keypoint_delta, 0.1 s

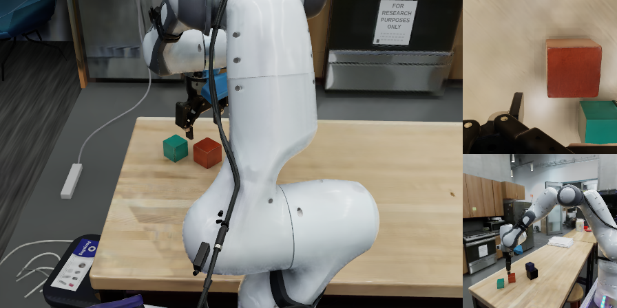R -65 762 1157, 1 100 0, -72 1 -69, 88. Camera 844, 0 58 81, 100 0 0

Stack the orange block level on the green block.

R511494488500500505497500495
